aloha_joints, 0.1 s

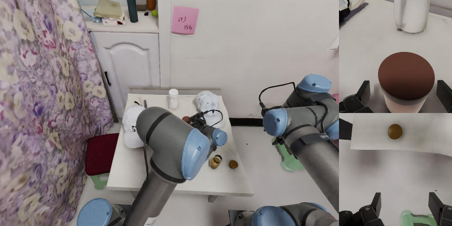R joints -81 -66 -121 -83 90 -93, 332 -387 245, 1 0 -100, 98 20 1, 65. L joints -128 -131 -109 -8 142 -63, 542 -30 36, 67 47 -57, 57 -82 0, 87. Camera -95 45 896, 64 3 -77, 5 -100 0
[-2.239, -2.288, -1.896, -0.137, 2.480, -1.103, 1.00, -1.410, -1.147, -2.116, -1.450, 1.572, -1.631, 0.75]

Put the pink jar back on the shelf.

[-2.239, -2.288, -1.892, -0.141, 2.479, -1.104, 0.95, -1.410, -1.147, -2.116, -1.450, 1.572, -1.631, 0.75]
